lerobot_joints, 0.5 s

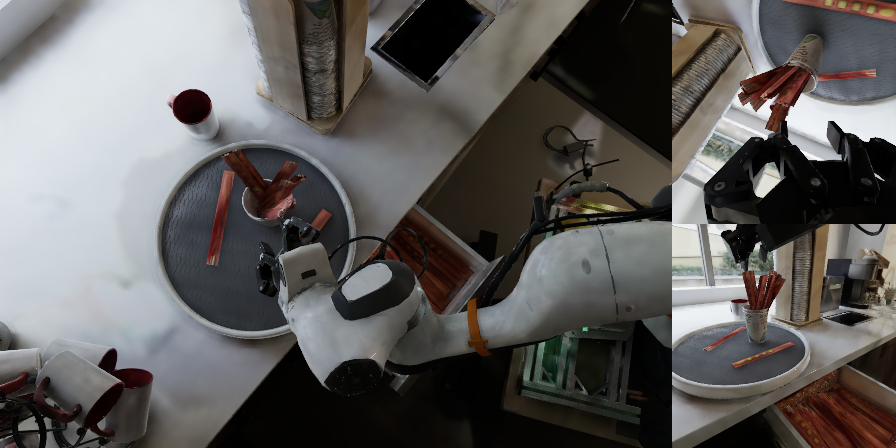R joints 41 7 -20 -106 -54 123 63, 675 106 284, 54 -55 -64, 39 84 -39, 47. Camera 524 262 1131, 6 -23 -97, -97 -26 0
{"j1.pos": 40.7, "j2.pos": 6.9, "j3.pos": -20.1, "j4.pos": -106.3, "j5.pos": -54.4, "j6.pos": 123.4, "j7.pos": 63.3, "grip.pos": 56}

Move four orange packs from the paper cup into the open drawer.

{"j1.pos": 44.8, "j2.pos": 5.7, "j3.pos": -19.9, "j4.pos": -112.0, "j5.pos": -65.3, "j6.pos": 119.1, "j7.pos": 100.6, "grip.pos": 74}
